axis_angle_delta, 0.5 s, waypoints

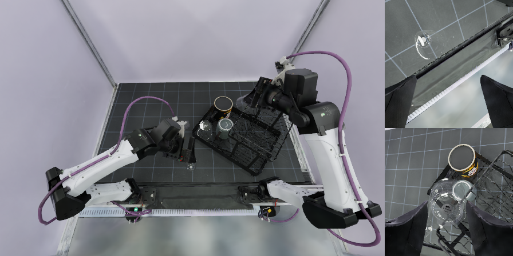R 286 -204 374, 82 27 -51, 8 -93 -36, 51. L 131 57 186, 20 -54 -81, -37 -81 45, 89. Camera -111 15 856, 50 1 -87, -1 -100 -2

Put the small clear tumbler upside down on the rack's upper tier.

right position: 0.1 -9.2 -3.6; rotation: -0.75 0.66 0.06 23.3; gripper: 1.0
left position: -0.9 -0.2 -6.5; rotation: 0.54 -0.78 -0.31 22.0; gripper: 9.0
